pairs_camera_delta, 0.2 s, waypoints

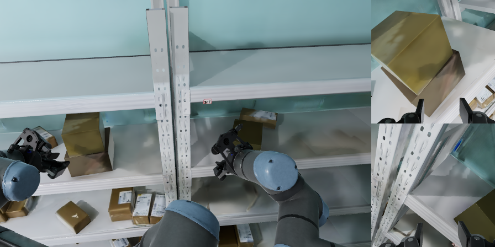R 124 115 778, -19 7 98, 72 -67 18, 48. L -408 119 786, 22 9 97, 81 54 -23, 47. Camera 696, -2 -83 -55

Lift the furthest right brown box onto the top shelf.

R: position x=-24 y=-1 z=+4 rotation rx=+2.7 ry=-2.7 rz=-4.1 grip=-1 | L: position x=-4 y=-2 z=+4 rotation rx=+3.0 ry=+2.5 rz=+3.4 grip=-1
